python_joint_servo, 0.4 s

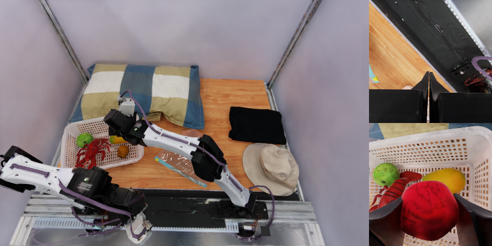R joints 66 132 120 -27 26 46, 301 238 171, 69 46 -56, 29 -88 -37, 58. L joints -102 61 64 -71 0 32, -25 106 201, -10 -38 -92, -72 66 -20, 0. Camera -149 -38 919, 54 -1 -84, 2 -100 2
right.servo_j([1.153, 2.299, 2.100, -0.476, 0.456, 0.800])
right.gripper.move(0.058)
left.servo_j([-1.787, 1.058, 1.120, -1.234, 0.008, 0.562])
left.gripper.move(0.000)

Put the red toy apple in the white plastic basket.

right.servo_j([1.201, 2.493, 2.309, -0.604, 0.546, 0.949])
right.gripper.move(0.017)
